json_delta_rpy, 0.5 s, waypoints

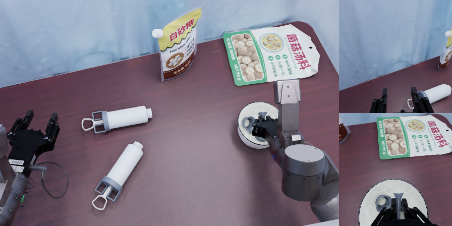R 387 -234 60, 69 -17 -70, -24 -97 0, 10. L 463 261 193, 89 -37 -26, -39 -92 0, 44. Camera 105 85 846, 42 -11 -90, -26 -97 0

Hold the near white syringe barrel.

{"right": {"position": {"x": -1.0, "y": -1.6, "z": 1.1}, "grip": 0.40}, "left": {"position": {"x": -0.1, "y": -0.3, "z": 0.1}, "rotation": {"roll": 0.0, "pitch": 0.0, "yaw": -0.1}, "grip": 0.64}}
